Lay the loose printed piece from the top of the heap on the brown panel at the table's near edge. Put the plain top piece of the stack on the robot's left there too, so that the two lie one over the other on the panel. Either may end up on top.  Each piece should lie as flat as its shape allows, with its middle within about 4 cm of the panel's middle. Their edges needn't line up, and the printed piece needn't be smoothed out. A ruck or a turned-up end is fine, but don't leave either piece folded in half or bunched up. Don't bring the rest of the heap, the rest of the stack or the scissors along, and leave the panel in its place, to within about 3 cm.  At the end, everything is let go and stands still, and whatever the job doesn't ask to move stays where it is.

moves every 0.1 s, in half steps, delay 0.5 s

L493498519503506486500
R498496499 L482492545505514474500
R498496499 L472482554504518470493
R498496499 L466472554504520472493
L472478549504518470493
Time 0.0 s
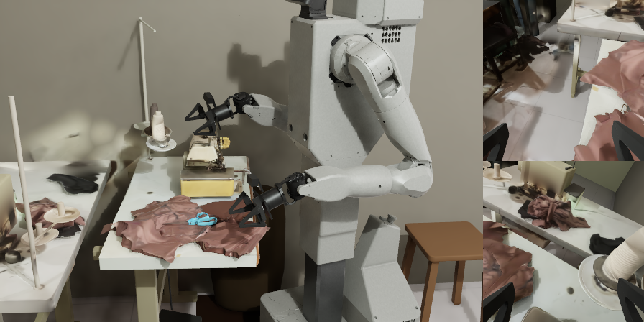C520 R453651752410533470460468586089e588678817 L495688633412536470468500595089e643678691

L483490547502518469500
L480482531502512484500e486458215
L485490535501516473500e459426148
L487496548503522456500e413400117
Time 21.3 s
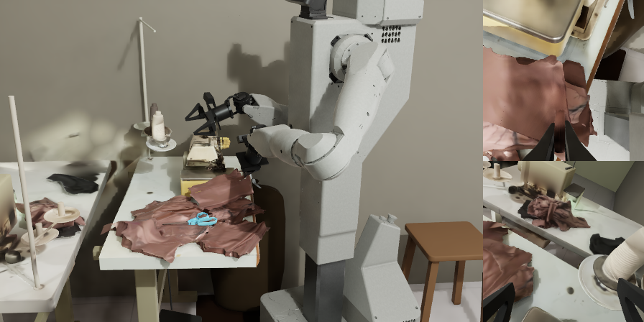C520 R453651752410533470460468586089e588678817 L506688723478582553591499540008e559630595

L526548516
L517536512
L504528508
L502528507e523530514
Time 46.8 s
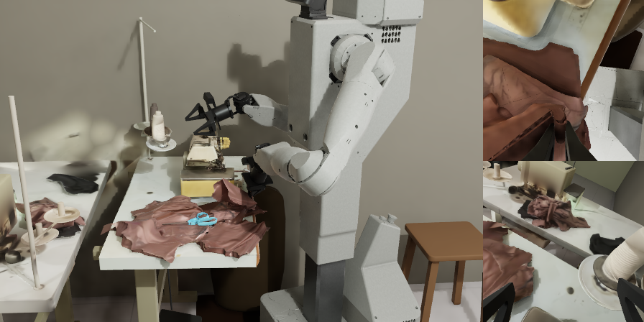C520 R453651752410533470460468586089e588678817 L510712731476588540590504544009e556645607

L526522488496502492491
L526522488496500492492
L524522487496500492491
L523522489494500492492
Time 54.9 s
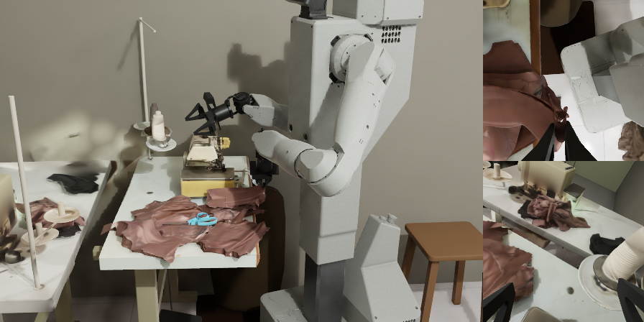C520 R453651752410533470460468586089e588678817 L522700725502591542600497501008e561641602

hold
L496500499
hold
hold
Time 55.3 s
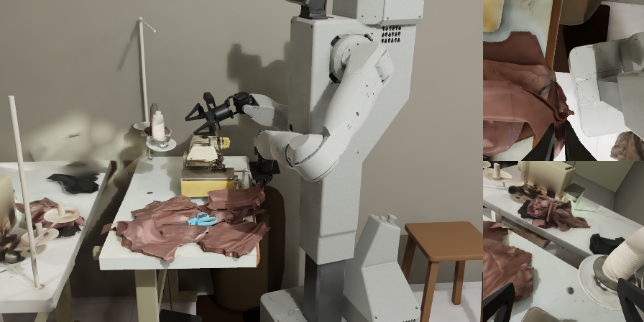C520 R453651752410533470460468586089e588678817 L520700724493591540598500518008e553631599

L495510513
L493516527
L493520538502502501492
L495520538e494536530
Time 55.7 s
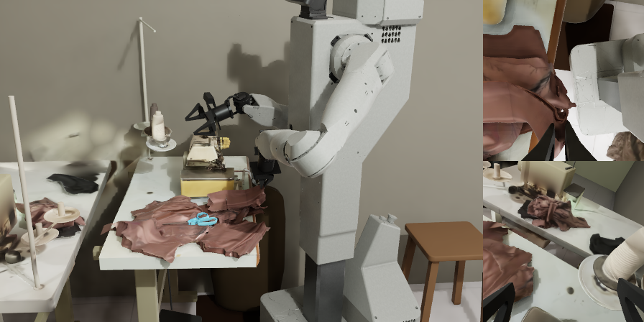C520 R453651752410533470460468586089e588678817 L520700723492592539598499521008e551629599

L494520536e498540529
L491520537504500501492
L489516536e496534530
L484514534e498534529
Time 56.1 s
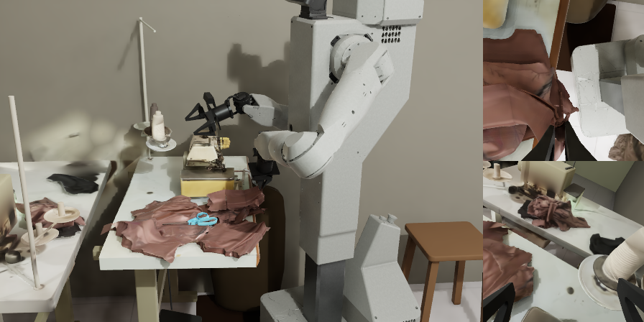C520 R453651752410533470460468586089e588678817 L519702726492592539598500520008e549630601

L492510523
L499510521
L493508519503502499492
L493508521e500520517
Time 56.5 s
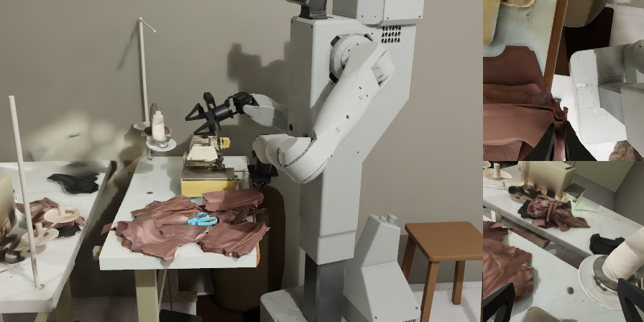C520 R453651752410533470460468586089e588678817 L518706732492591540598500520008e546636607

L493504513e505518510
L498504512
L500508511
L495506513
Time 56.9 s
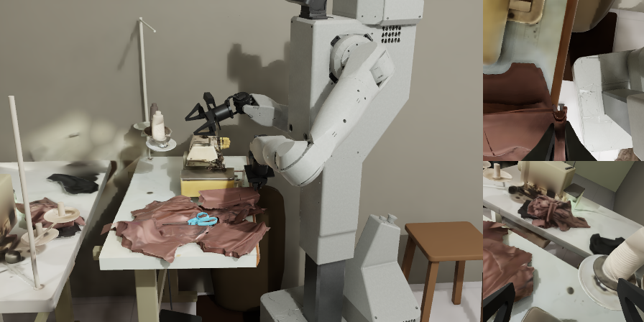C520 R453651752410533470460468586089e588678817 L515708737491591541598501520008e545640611

L495506515
L495504513
L499502508
Le506508502
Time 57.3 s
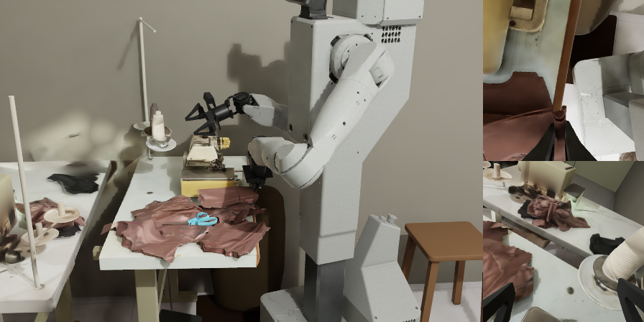C520 R453651752410533470460468586089e588678817 L514709739491591542598501519008e545642613

hold
hold
hold
hold
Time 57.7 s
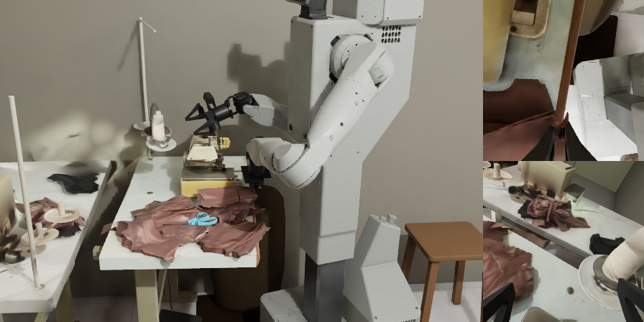C520 R453651752410533470460468586089e588678817 L512710741491591541598501519008e544643615

hold
L500500500502500501522
L500500500500500500522
L500500500500500500518
